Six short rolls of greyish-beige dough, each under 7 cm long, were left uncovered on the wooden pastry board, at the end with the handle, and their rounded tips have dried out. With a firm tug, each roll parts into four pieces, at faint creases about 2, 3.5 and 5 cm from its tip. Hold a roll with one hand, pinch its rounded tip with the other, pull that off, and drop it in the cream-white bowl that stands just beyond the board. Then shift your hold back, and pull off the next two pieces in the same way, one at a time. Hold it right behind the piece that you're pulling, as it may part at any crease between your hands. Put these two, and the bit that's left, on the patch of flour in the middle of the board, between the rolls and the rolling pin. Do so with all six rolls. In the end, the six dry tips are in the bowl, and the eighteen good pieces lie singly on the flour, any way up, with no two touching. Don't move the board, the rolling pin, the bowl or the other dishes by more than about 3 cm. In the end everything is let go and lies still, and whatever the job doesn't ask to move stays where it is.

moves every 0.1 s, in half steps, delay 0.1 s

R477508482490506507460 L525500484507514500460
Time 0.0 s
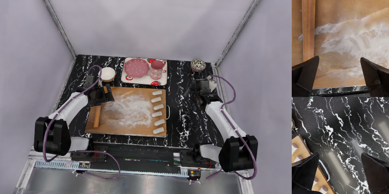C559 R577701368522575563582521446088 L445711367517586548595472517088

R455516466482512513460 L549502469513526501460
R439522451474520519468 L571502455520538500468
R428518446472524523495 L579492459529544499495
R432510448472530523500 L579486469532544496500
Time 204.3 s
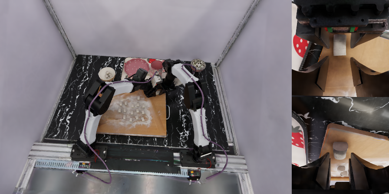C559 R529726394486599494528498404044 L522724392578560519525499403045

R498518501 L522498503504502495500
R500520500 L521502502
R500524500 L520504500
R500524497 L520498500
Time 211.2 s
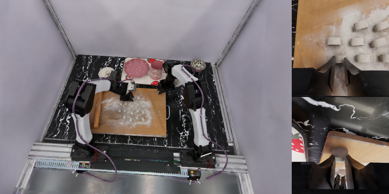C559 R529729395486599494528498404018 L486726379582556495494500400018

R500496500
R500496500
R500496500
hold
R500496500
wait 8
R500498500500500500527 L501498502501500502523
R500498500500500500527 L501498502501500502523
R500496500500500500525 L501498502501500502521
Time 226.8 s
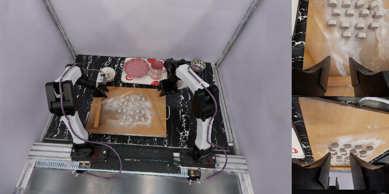C559 R528707380486599497516499401039 L446706377583555496497499400039

R507490485 L480466493513506501500
R506490488 L482466493511506502500
R504490492 L481466494512506503500
R503494498 L481468494512506503500
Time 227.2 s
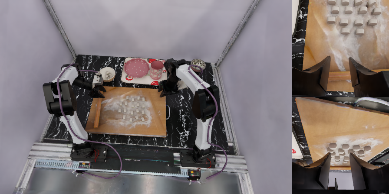C559 R528707378487599496517498401039 L443705376584554497496501400039

L482468493511506504500
L488470494510506503500
L492472496508504504500
L496474495508504504500
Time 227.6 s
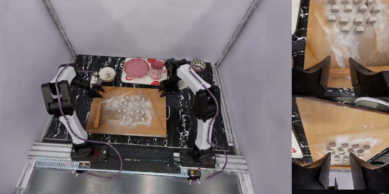C559 R529706378486599496516498401039 L441704375584554498496503400039

L498474497508504504500
L498474497508504504500
L498476497508504504500
L496478498505504504500
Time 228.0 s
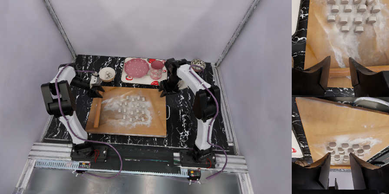C559 R529706378486599496516498401039 L441703375584555498495504400039

L497484500
L499494498
hold
L500504497
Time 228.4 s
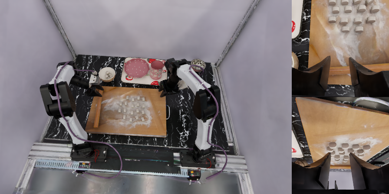C559 R529706378486599496516498401039 L440700375583556498494507400039

L500504500
hold
hold
hold
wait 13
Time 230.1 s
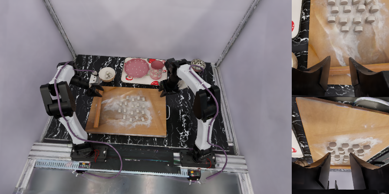C559 R529706378486599496516499401039 L440701375583556498493506400039

hold
hold
hold
hold
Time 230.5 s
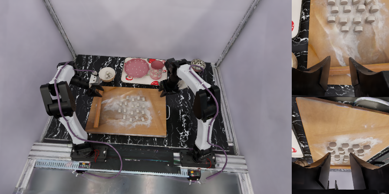C559 R529706378486599496516499401039 L440701375583556498493506400039

done
